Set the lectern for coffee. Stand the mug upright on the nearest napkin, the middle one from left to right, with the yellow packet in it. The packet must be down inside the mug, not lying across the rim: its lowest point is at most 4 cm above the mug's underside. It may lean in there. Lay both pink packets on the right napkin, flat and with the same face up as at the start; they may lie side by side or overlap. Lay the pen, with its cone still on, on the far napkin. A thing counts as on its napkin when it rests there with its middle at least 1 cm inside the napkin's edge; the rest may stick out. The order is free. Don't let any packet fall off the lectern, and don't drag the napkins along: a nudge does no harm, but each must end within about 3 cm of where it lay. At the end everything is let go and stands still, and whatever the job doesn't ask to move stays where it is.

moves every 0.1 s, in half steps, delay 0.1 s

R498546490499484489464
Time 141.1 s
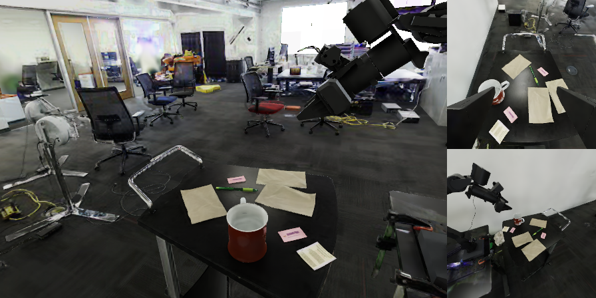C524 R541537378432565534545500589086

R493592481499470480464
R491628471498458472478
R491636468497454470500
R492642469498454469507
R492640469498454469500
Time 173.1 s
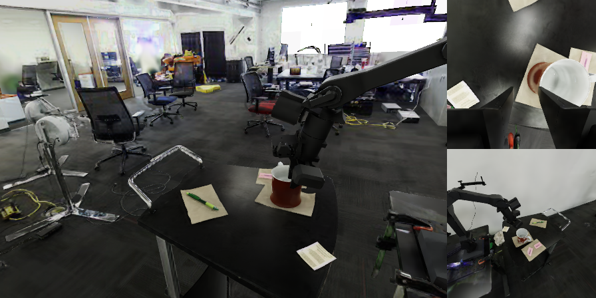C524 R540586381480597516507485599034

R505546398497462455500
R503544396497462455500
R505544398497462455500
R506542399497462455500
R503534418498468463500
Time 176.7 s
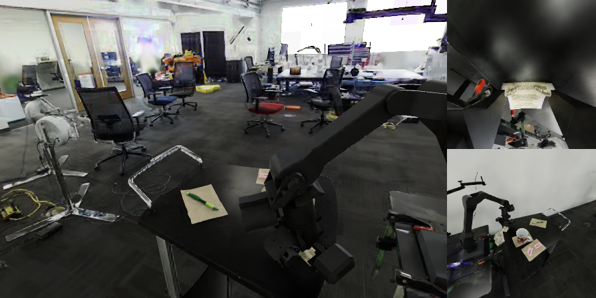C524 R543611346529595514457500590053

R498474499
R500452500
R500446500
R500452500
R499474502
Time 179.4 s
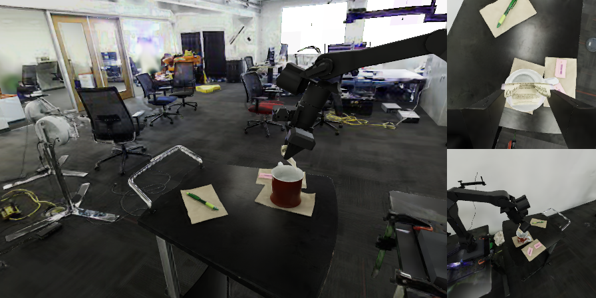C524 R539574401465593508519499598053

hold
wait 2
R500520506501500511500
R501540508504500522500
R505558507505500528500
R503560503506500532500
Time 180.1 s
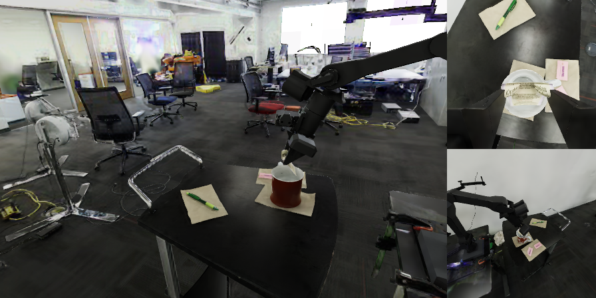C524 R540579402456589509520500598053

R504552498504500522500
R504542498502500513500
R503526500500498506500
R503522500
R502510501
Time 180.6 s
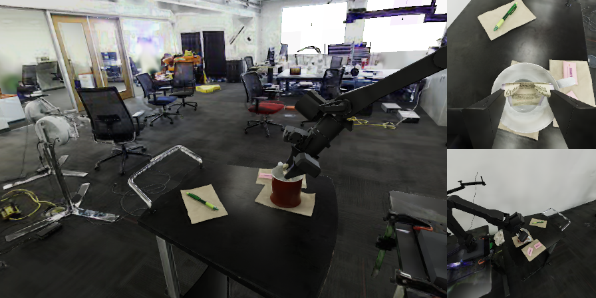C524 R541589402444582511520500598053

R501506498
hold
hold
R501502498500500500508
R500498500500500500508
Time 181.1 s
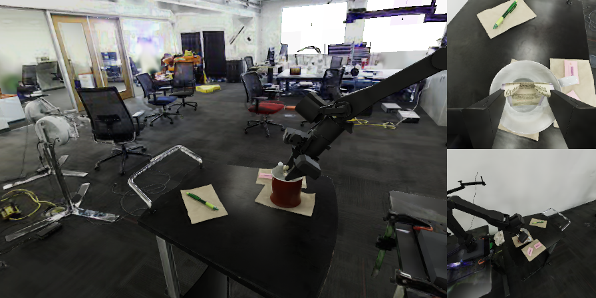C524 R541591402444582511520500598054

R500496500500500500505
R498490499
R500470500
R500446500
R522420484
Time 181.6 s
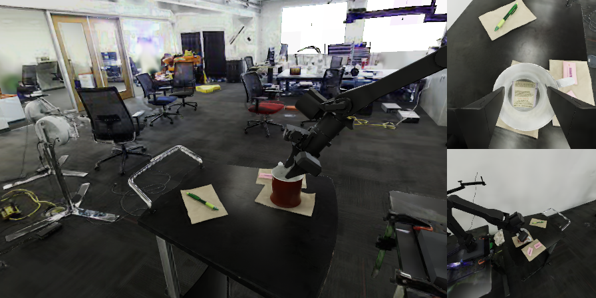C524 R541587402444582511519500598059

R543408466
R546422463
R539440468
R523470483
R507490495
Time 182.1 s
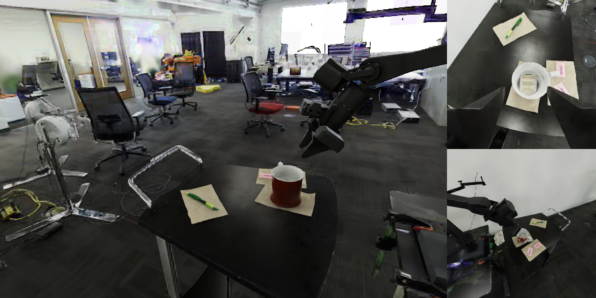C524 R549569395444582511520500598059

hold
hold
hold
hold
hold
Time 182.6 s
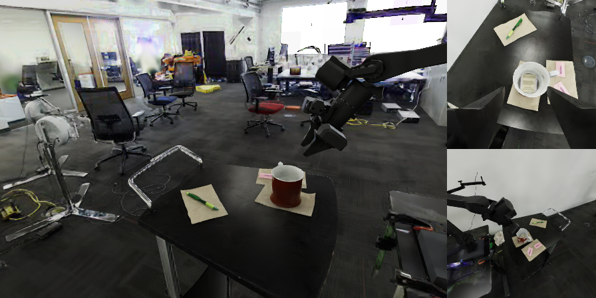C524 R549568395444582511520500598059

hold
hold
hold
hold
hold
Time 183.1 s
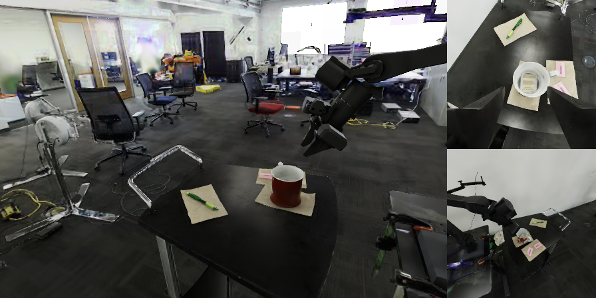C524 R549568395444582511520500598059

hold
hold
hold
hold
hold
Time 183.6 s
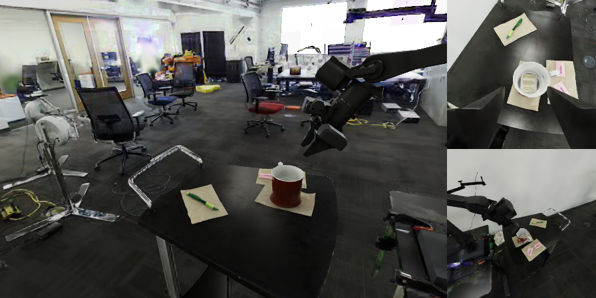C524 R549568395444582511520500598059

done
